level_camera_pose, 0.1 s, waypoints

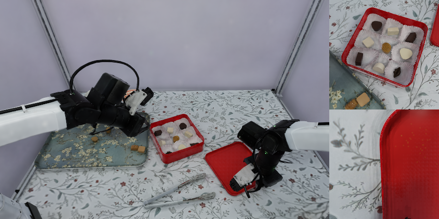R 290 634 338, 0 100 -1, -38 0 92, 29. L -82 451 451, 52 71 48, 68 0 -73, 39. Camera 667, -2 66 75, 100 3 0
R573658335500600499462500592029 L480613363552571548568500427039

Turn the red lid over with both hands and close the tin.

R573662334501600499461501592028 L480613363552571548568501427039
